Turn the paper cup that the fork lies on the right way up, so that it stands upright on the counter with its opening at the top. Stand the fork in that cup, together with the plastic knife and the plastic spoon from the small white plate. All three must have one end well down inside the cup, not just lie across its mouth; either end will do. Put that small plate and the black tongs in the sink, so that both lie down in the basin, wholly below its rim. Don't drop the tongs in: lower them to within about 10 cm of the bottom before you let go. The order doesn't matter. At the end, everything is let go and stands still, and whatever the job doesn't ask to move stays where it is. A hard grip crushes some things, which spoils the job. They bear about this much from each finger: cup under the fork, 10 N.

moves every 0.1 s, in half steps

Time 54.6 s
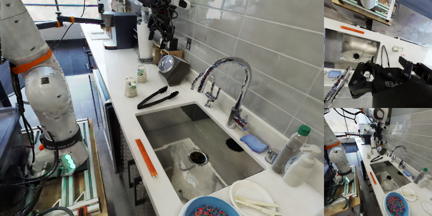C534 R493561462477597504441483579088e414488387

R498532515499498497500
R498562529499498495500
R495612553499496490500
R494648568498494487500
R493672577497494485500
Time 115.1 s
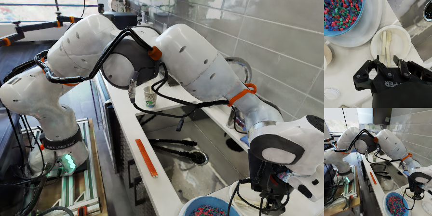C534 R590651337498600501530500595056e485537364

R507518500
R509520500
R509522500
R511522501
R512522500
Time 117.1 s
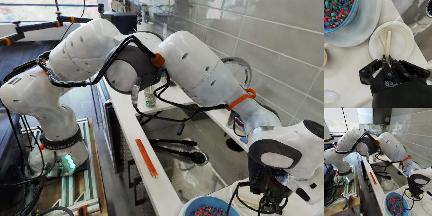C534 R592654337499600500531500595015e486540364

R496498500
R496498500
hold
hold
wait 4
R494464503
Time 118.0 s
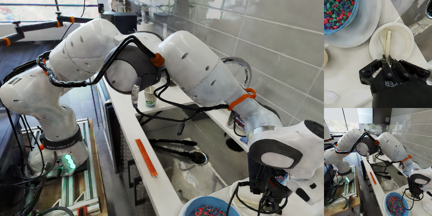C534 R592654337498600500531500595015e486539364

R484428507
R471376514
R456334521500498500490
R430326543503488499490
R407338562504480500490
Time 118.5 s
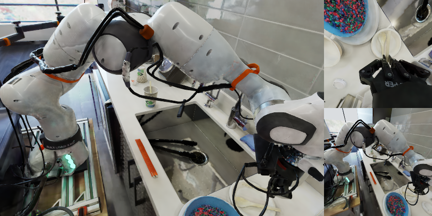C534 R590632339499600500530500595015e480527367

R377376593507462500490
R356412618510448499490
R339440636514438496490
R333456644515432495490
R330460645515428490490
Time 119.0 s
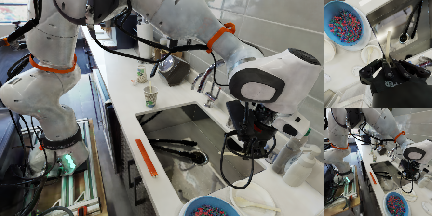C534 R570616362497600509499491600015e461505373

R330460640513428489490
R330458636512428486490
R333458630511428485490
R336460630512428484490
R341460628512428484490
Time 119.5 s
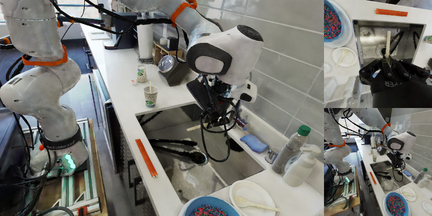C534 R543608390494598520456479588015e439493382

R347464631514430480490
R351468631516430479490
R356472634522432478490
R362476637527434476490
R373482642533436475490
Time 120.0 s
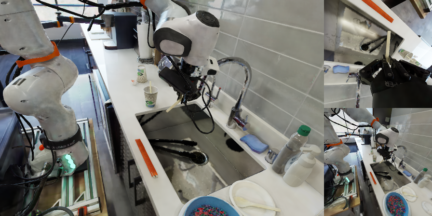C534 R520601420493594535423473557015e418488388

R382486642536438472490
R392492645544442472490
R399498648549444470490
R411504652557446468490
R420510652560448468490
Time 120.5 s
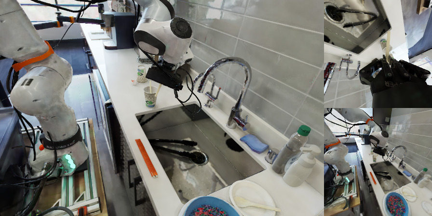C534 R501597455488577563405473515015e409488388

R429514653563450467490
R435520654565450468490
R442524649563454471490
R452528641560456472490
R471528608545466477490
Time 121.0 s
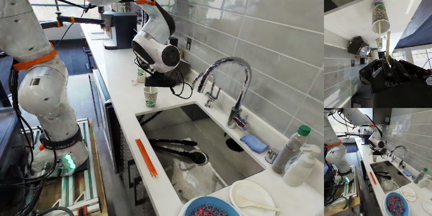C534 R487595486477547585403491478015e419488390

R485530579532476481490
R497528542517486487490
R499522518508492491490
R499518502501496494490
R498516496499498495490
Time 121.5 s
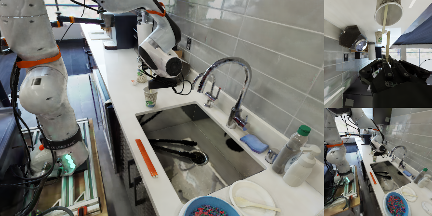C534 R487597494472537588405499470015e429490394

R497516494497498494490
R496518491497498494490
R496518491
R496518491
R496516491
